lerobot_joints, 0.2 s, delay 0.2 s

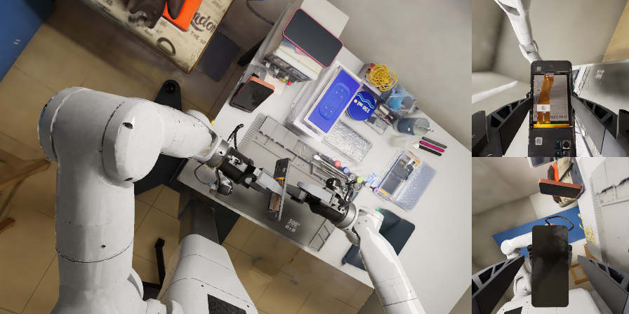R joints 0 -26 -48 -98 141 47 48, 304 -84 177, -3 100 -4, -32 -5 -95, 89. L joints 169 66 -105 -107 17 -20 72, 272 -42 187, -5 -100 7, -32 -5 -95, 74. Camera 353 256 818, -8 -25 -96, 54 -83 17
{"right_j1.pos": -0.4, "right_j2.pos": -25.7, "right_j3.pos": -47.5, "right_j4.pos": -98.2, "right_j5.pos": 141.4, "right_j6.pos": 47.3, "right_j7.pos": 48.0, "right_grip.pos": 99, "left_j1.pos": 168.9, "left_j2.pos": 66.2, "left_j3.pos": -105.4, "left_j4.pos": -106.7, "left_j5.pos": 17.0, "left_j6.pos": -19.6, "left_j7.pos": 72.5, "left_grip.pos": 82}

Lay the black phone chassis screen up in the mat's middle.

{"right_j1.pos": -0.3, "right_j2.pos": -26.6, "right_j3.pos": -47.5, "right_j4.pos": -100.6, "right_j5.pos": 143.8, "right_j6.pos": 44.9, "right_j7.pos": 45.5, "right_grip.pos": 99, "left_j1.pos": 168.8, "left_j2.pos": 66.1, "left_j3.pos": -105.5, "left_j4.pos": -106.6, "left_j5.pos": 17.0, "left_j6.pos": -19.8, "left_j7.pos": 72.5, "left_grip.pos": 37}
